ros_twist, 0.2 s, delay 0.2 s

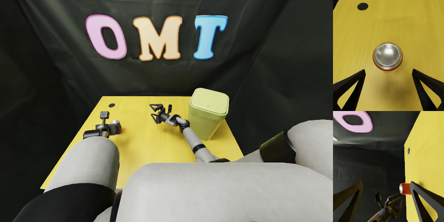R 563 154 186, 58 81 2, 1 1 -100, 89. L 469 410 117, 71 7 -70, 10 -99 0, 89. Base. Camera 64 58 692, 70 0 -72, 0 -100 1

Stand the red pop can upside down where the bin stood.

right_twist: {linear: {x: 0.000, y: 0.000, z: 0.000}, angular: {x: 0.00, y: 0.00, z: 0.00}}
right_gripper: {position: 0.090}
left_twist: {linear: {x: -0.035, y: -0.009, z: 0.025}, angular: {x: 0.00, y: 0.00, z: 0.00}}
left_gripper: {position: 0.090}
cmd_vel: {linear: {x: 0.000, y: 0.000}, angular: {z: 0.00}}
